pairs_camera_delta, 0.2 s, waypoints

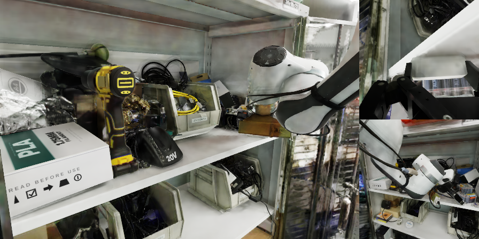R 267 43 801, 20 54 82, -96 -8 29, 70. Camera 536, 2 -98 -20

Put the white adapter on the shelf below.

position x=+2 y=-1 z=-2 rotation rx=-0.2 ry=-0.1 rz=-0.2 grip=-40
